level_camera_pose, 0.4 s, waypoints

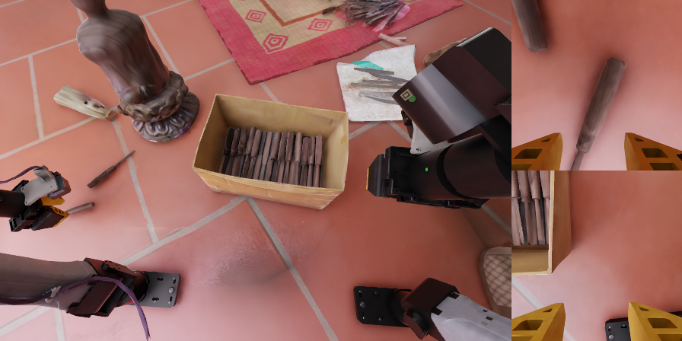R 208 318 125, 6 96 28, 99 -2 -17, 38. L -530 515 143, 22 96 16, 61 -1 -79, 40. Camera 559, -4 90 43, 100 4 0
R552580281506596528599498483038 L367629286522596516561499421040

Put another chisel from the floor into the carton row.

R552580281506596529599498483039 L367634286522596515561499421041
